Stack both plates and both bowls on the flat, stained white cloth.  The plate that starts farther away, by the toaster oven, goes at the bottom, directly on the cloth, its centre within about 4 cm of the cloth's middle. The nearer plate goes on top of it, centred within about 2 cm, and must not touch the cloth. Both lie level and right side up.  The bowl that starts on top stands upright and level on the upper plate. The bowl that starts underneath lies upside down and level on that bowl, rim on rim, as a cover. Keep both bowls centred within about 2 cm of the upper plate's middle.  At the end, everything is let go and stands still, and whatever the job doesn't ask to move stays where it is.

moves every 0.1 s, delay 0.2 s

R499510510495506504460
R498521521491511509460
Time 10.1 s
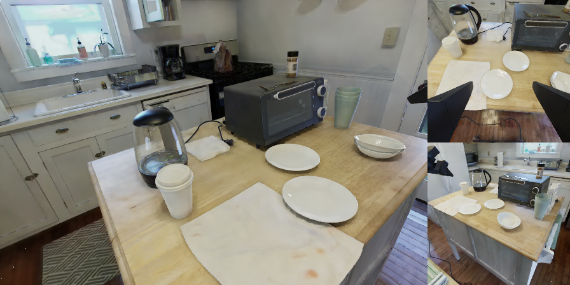C527 R577532331451564560579502562087

R497532532486517513460
R495536537484520515475
R495541542481523517500
R495543544481524518500
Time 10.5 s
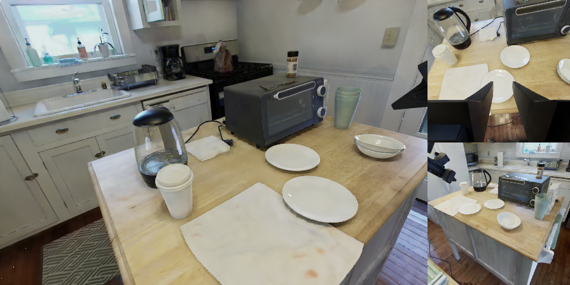C527 R575543342455567559588523541026

R496544545480525519500
R496544545480525519500
R495544544480524519500
R495543545481524519500
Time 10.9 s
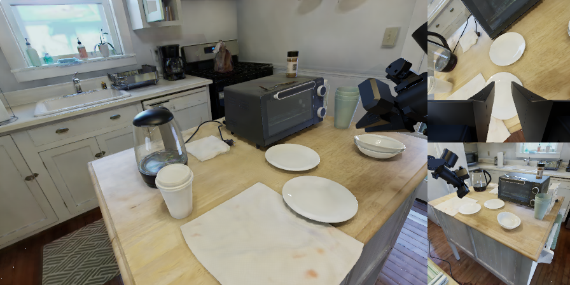C527 R573558359458571556587548504023

R495544543481524518500
R495544542482523517500
R494540535486518514500
R495537529489514511500
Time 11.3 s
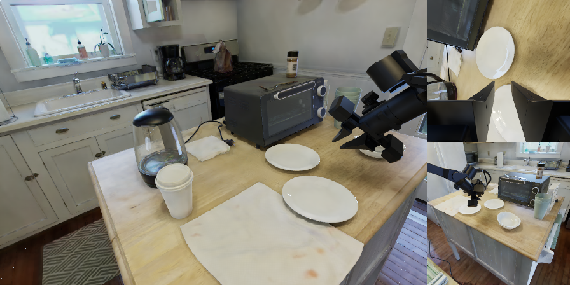C527 R571578379459576550564563456023

R496529520493509507500
R496524513496505504500
R498513506499502502500
R498503502
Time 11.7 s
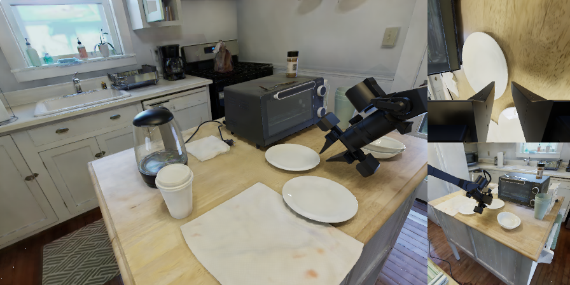C527 R570590388458577547550563441023

hold
R500498501
hold
R500498501
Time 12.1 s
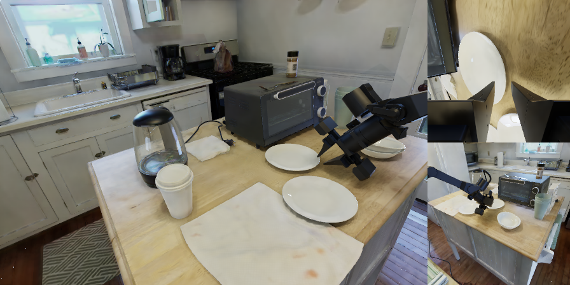C527 R570592389457577548549564441023

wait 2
R496504501
R494508502
R491511503500499499500
R491512505
R492509507
R494508506
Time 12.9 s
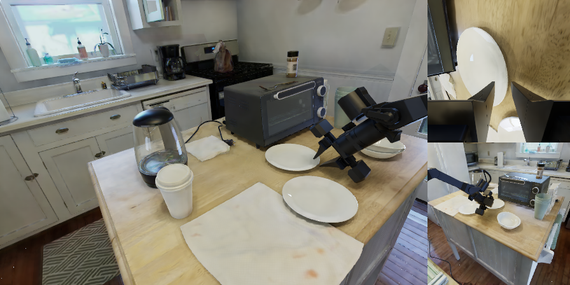C527 R566596390457577547549564441023

R496504505
R497503504
R498502502
hold
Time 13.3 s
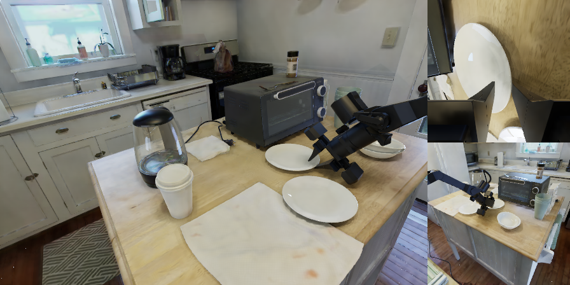C527 R565598392457577547550564441023

R501499498499500500477
R503497497499500500477
R503498498500500500491
R501500499500500500495
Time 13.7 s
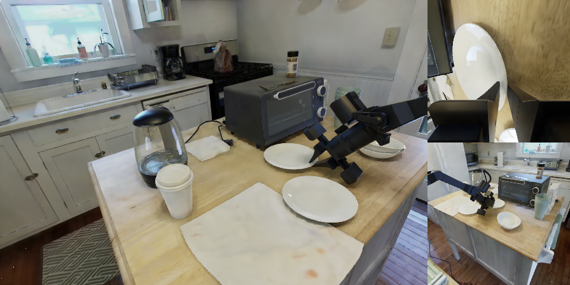C527 R564597392457577547550564441007

R500502499
R501502499
hold
R501502500
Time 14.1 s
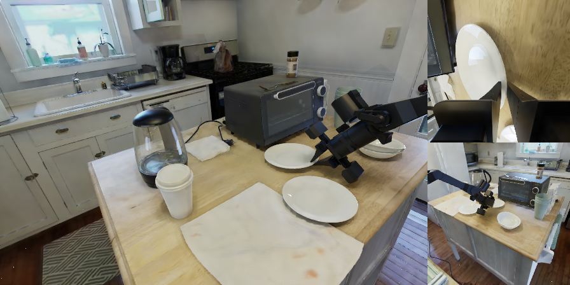C527 R565597392457577547549564441005

R500502499
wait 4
R501492499503500502496
R501483499507500506496
R500475496510500509496
R499470495511499510500
R493473485509498508500
R488477476508497507500
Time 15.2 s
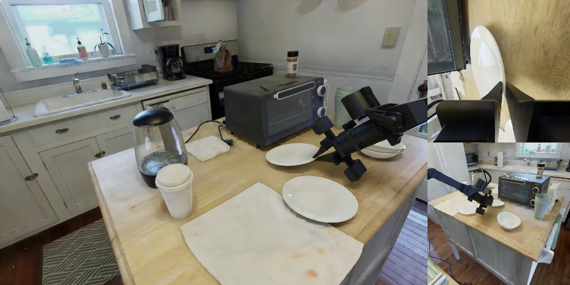C527 R566589390450567555543574449001

R479481464505495504500
R474486458502493502500
R471489452500493500500
R470492450500493500500
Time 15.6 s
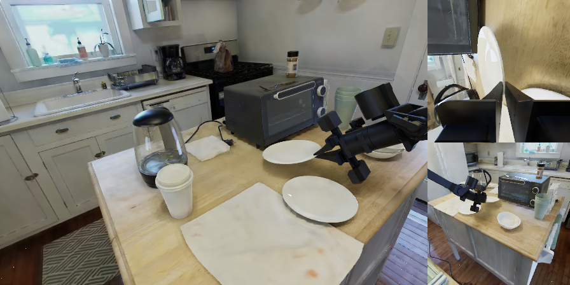C527 R559582376443561555542580456001

R470492449500493500499
R472494449500493500500
R473495448500493500499
R474497448500493500500
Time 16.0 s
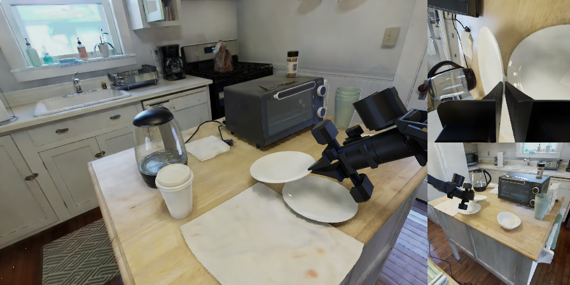C527 R548580358439562549546579459001

R475497448500493500499
R474498447499493500500
R478501454499494500500
R481503460500495500500
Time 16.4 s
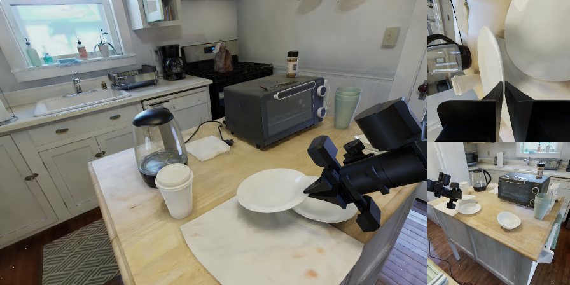C527 R537580334434563541552578464001

R487505473500496500500
R491505483
R495501493
R498499498
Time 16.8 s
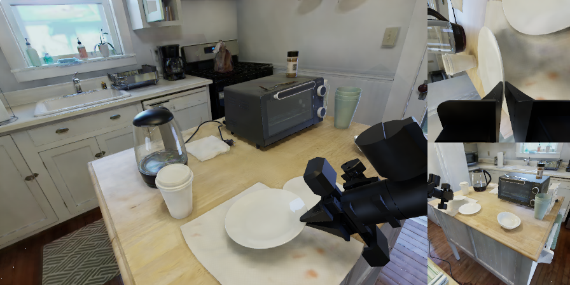C527 R532582322433564537555577467001

R499498501
R498497500
R498497500
R499497501
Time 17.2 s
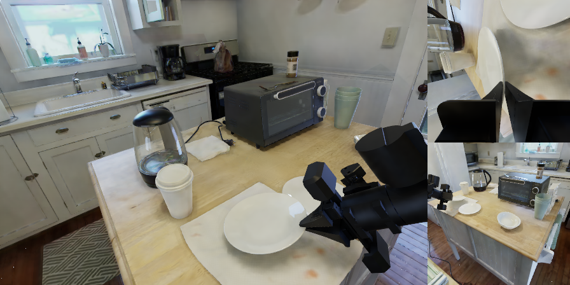C527 R531583320433564537555577466001

R499497501
R499498500
hold
hold
hold
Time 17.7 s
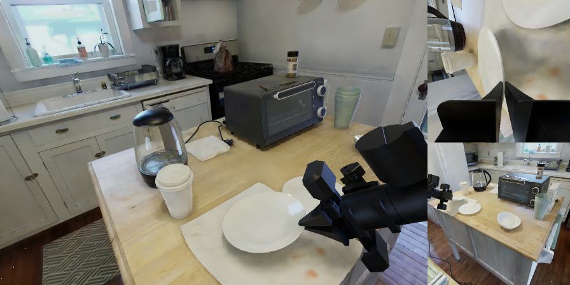C527 R531583321432564537554577466001

R500504500
R500509500498499500500
R501513500
R501514500498499499500
R501511500
R500508499
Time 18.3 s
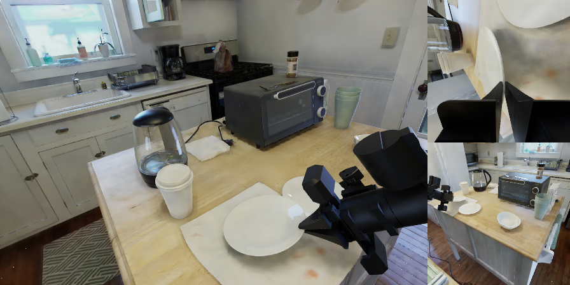C527 R531586321432564536554576465001

R501506499498500497514
R501507499497500495511
R501507499496500493510
R502509498496500492500
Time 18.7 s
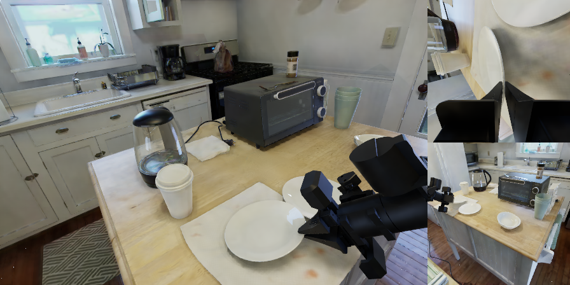C527 R531589321434567535557574464017

R502509498495500492500
R502510499495500493500
R501510499496500493507
R501510499496500492508
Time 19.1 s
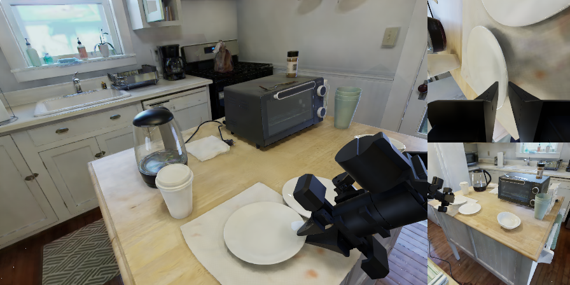C527 R531591321441575531563567460013

R502509499496500493500
R503509498496500494500
R506506496498500496500
R508503495
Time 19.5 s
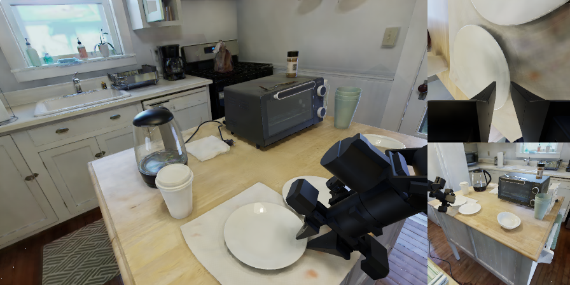C527 R532595320448581527569558457020

R508502495
R507502495
R504501497
R502501499
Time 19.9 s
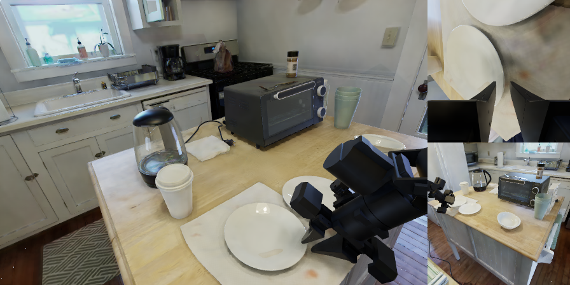C527 R534596319450583526570556456020

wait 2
R501502499
R501502499
R501501499
hold
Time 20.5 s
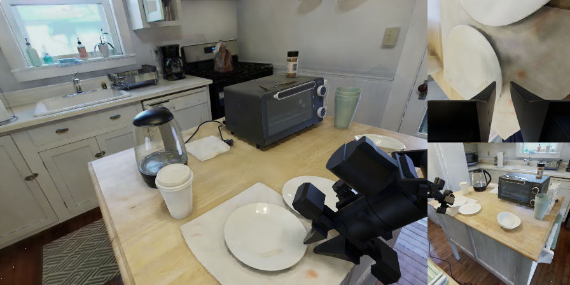C527 R535596319450583526570556456020

hold
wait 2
R504493498
R508487495
R517481498500502500500
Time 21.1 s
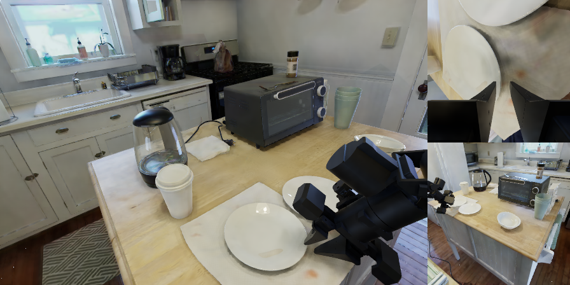C527 R535595318450583525570556456020

R523478501500503500500
R534479512502508501507
R541482519503511502507
R549490528504515503500
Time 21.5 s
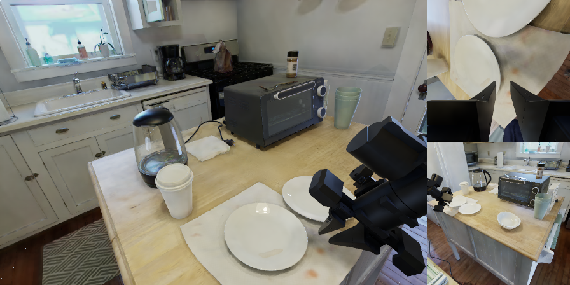C527 R542587318450582528568557454021

R552494533504517503500
R546505531503515502500
R536509526503512502500
R520515516502507501500
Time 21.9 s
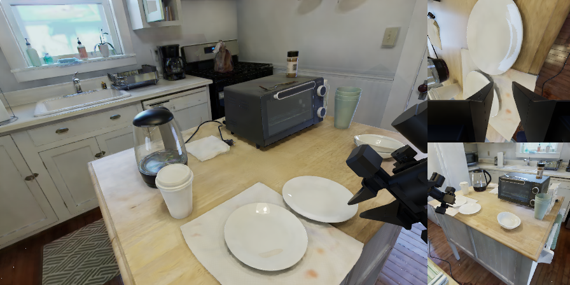C527 R561583330455579542556562444026

R509518510501504501500
R502512504
R501504502
hold
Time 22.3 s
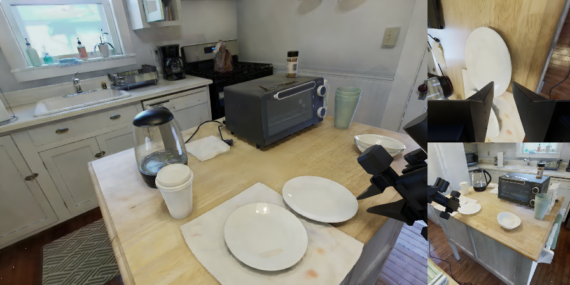C527 R569589337457576549548565441026

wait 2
R499508502499499500500
R497514503498500500500
R495518506498500500500
R493519507498500500500
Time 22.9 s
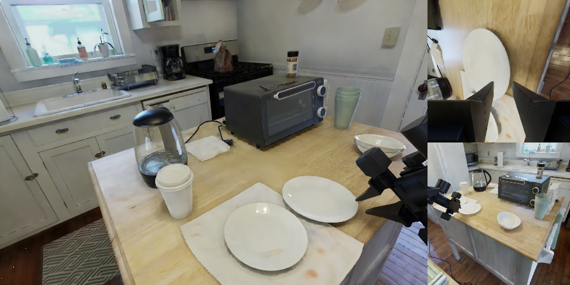C527 R568591338457577547549564441026

R493515508
R493509508
R495505506
R495502504
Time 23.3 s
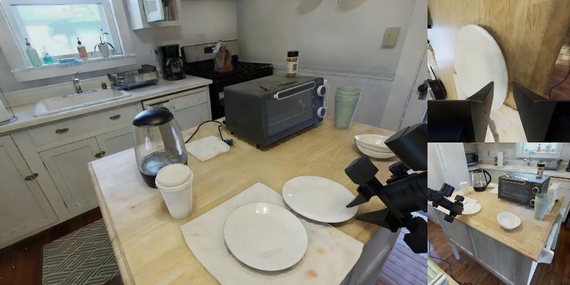C527 R566597341458578546549563439026

R498501502
hold
R501499499500500500475
R502498496499500500475
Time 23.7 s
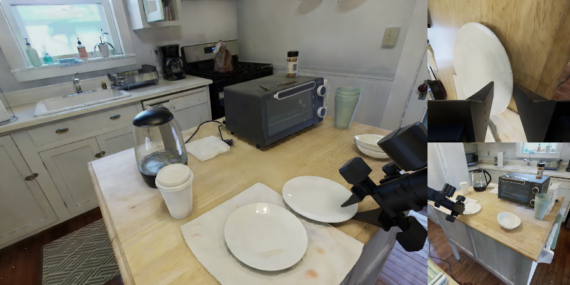C527 R565598342457578547549563440026

R502498497499500501489
R502500499500500500495
R501501499500500500495
R500500500500500500495
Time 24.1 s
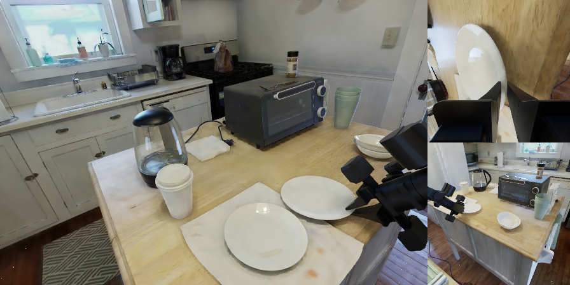C527 R565597342457577547548563440006

R501501499
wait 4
R501492499503500502495
R502484499506500506495
R501476498510499508495
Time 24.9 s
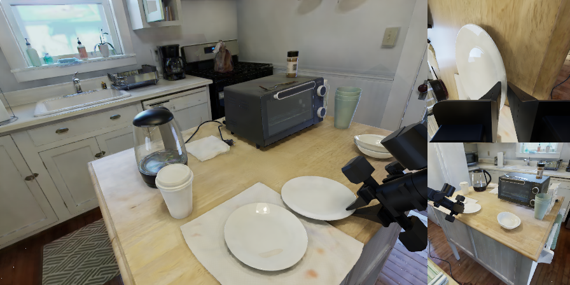C527 R566596341456577547548564440005

R499471497511499509500
R489471492510497509500
R480474488508494508500
R467478482506491505500
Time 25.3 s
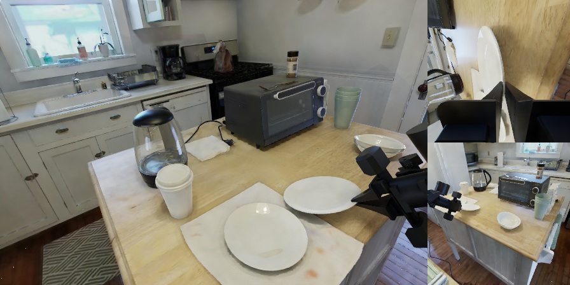C527 R565586339447565555541576450001

R458482479504489503500
R451487475502487502500
R450491474502487501500
R455496476501489501500
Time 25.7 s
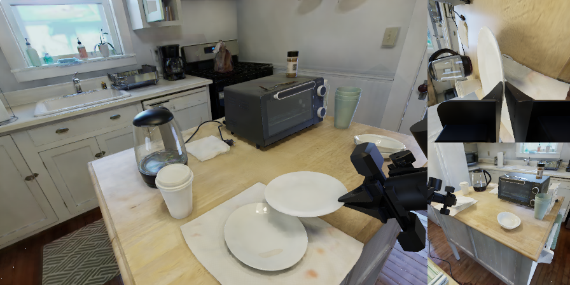C527 R549580330436559550544581461001

R461501479501490500500
R474505486501493500500
R482505490501495501500
R491502496
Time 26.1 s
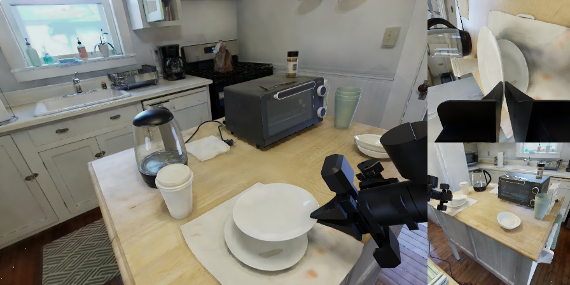C527 R534581320430559540549581468001

R496499499
R499498501
R499498501
R499497502
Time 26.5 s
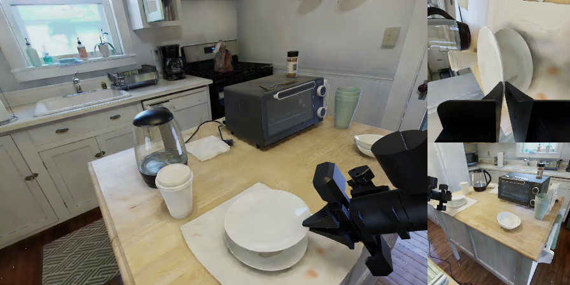C527 R532582319429558539550581469001

R500498501
hold
hold
hold
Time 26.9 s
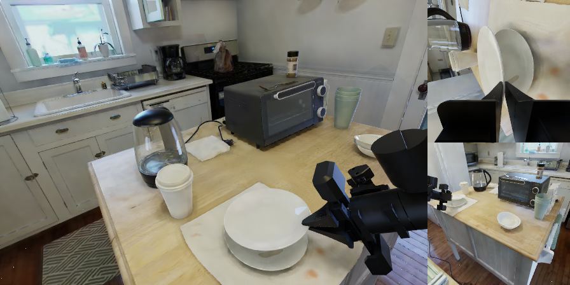C527 R532582320429558539549581469001

hold
R500505501499500499500
R499509502498499498500
R499513502497499498500
R500514502497499499500
R500512501
R500509500
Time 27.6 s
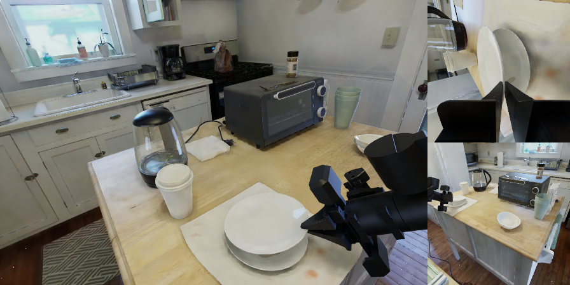C527 R532586320429560537551580467001

R500505499498500496514
R500504500497500493512
R500505500495500491510
R501507500494501490495
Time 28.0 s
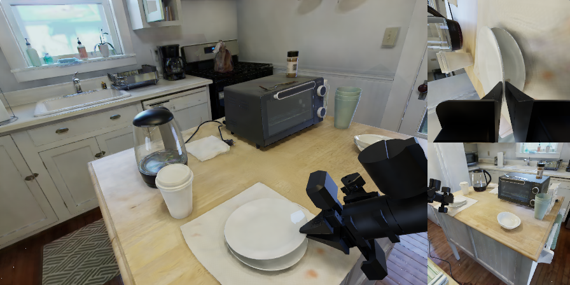C527 R532588321431563535553577466010

R501507500494500489500
R501507500494500489500
R501507500494500489508
R500507500494500489508
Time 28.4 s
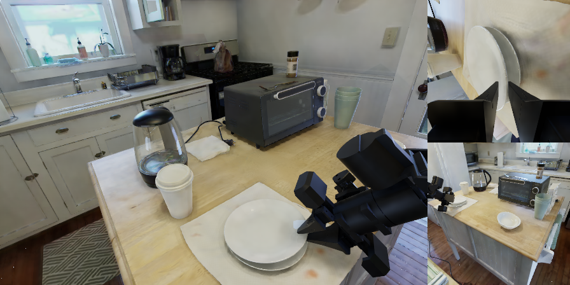C527 R531590321442576529564565459012

R501507499495500490500
R503506499496500492500
R505504498498500495500
R507502496
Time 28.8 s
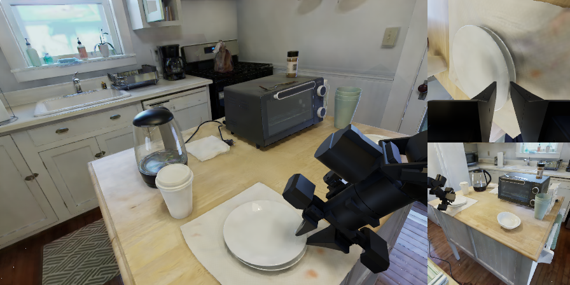C527 R531592321451584524571554455019

R508502496
R508501496
R505501498
R502501500
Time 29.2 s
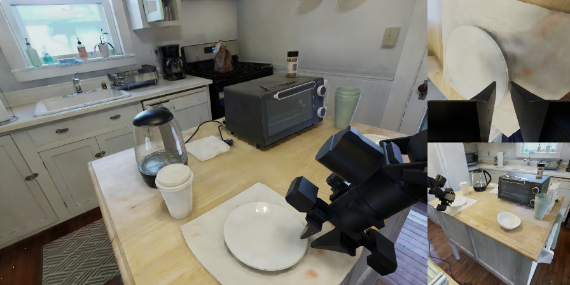C527 R534593319454586523573552455019

hold
hold
R501502499
R501502499
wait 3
R505493498
R509486496
R516478499499502500500
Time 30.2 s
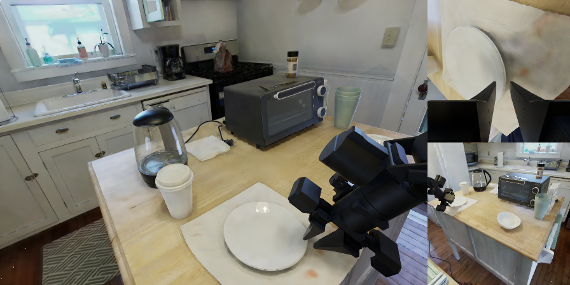C527 R535593319454586523573551455019

R521473503499504501500
R529471517499509502513
R534472526499512502513
R542477539499516502505
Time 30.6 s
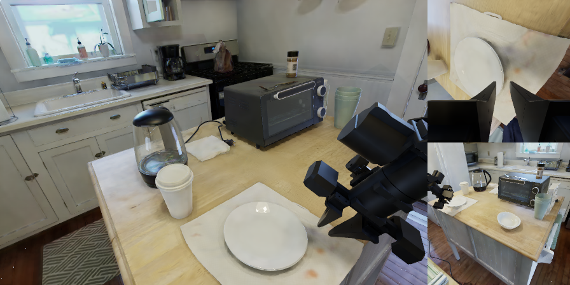C527 R542584320455586525571552452023

R546480545499519502500
R549483548499520503500
R551484547499519503500
R552487545500519503500
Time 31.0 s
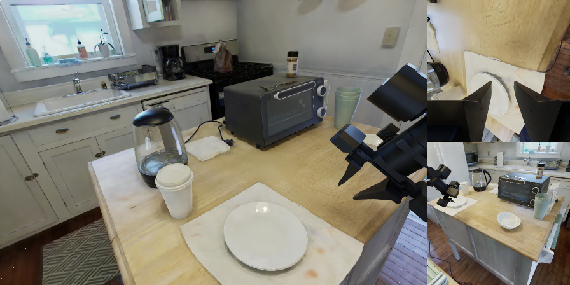C527 R559575337459585534556553436032

R553489544500519503500
R555493542499520503500
R556495542499520503500
R558499540499520503500
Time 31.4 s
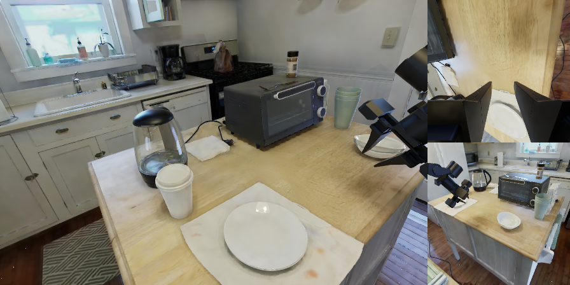C527 R583569358468583545532554422032

R558501539499520503500
R558504537499520503500
R557506536499520503500
R547512531499516502500
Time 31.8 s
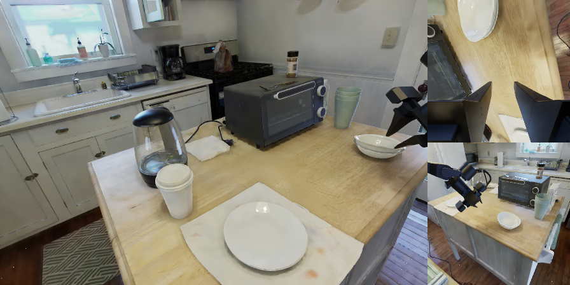C527 R605570372477583551509554416032

R538517526499513502500
R522520518499508501500
R512520512500505501500
R504512505
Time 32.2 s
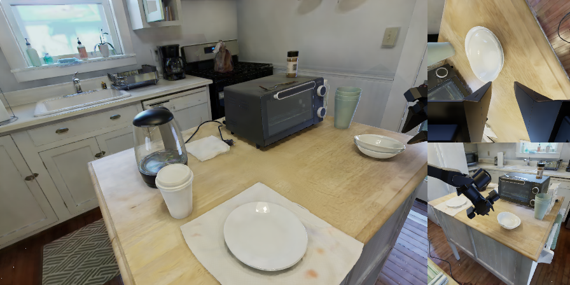C527 R623575384486584553490552415032

R501504502
hold
hold
hold
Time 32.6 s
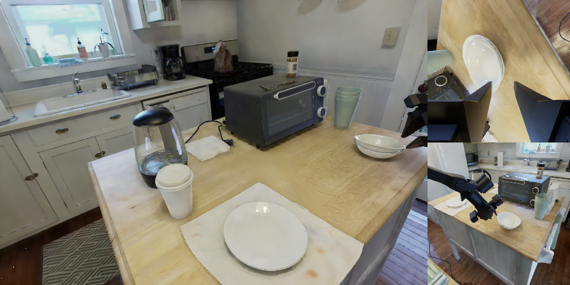C527 R625579386487583554487552416032

hold
R501506504500497500500
R503512508500494501500
R503516512500493501500
R502517514500493501500
R498516512501495500500
R498515510
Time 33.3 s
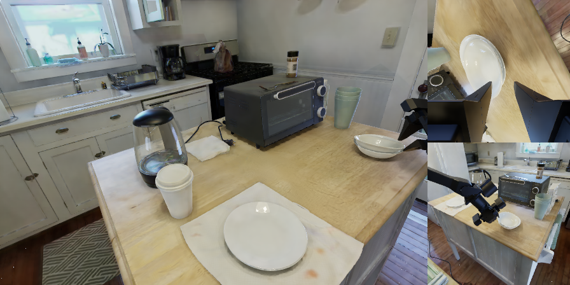C527 R626584390483583552492552415032

R498510507
R498507505
R499503502
hold
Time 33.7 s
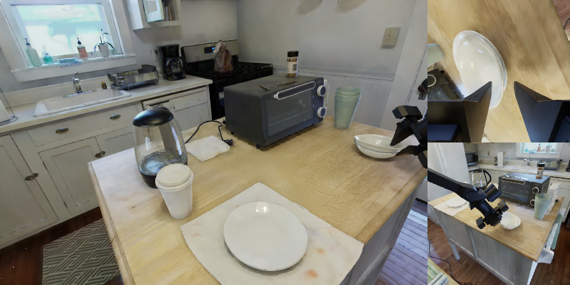C527 R625590393480583552495552415032

R501501500500500500469
R501501500500500500469
R500500500500500500484
hold
